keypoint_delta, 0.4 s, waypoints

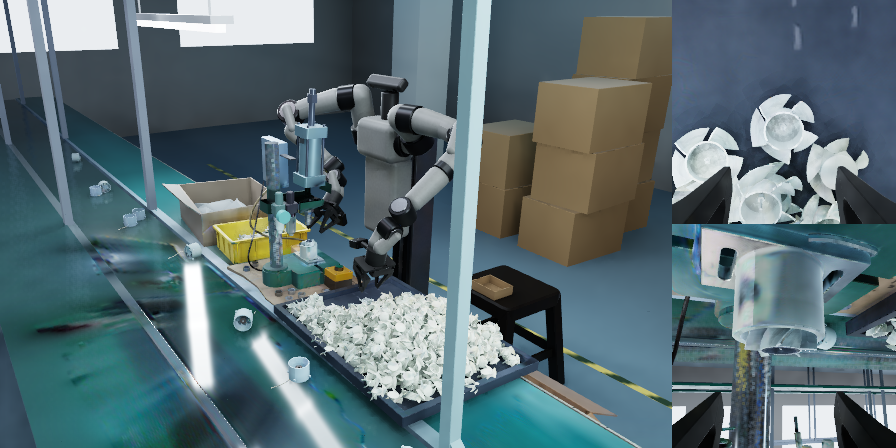R -66 669 1801, -48 67 -56, 76 0 -65, 54. L 95 740 1515, -13 96 23, 87 0 50, 50. Camera 823, 0 34 94, 100 0 0

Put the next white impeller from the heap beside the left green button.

R495539495475457480482458474 L493552510503499502496499498
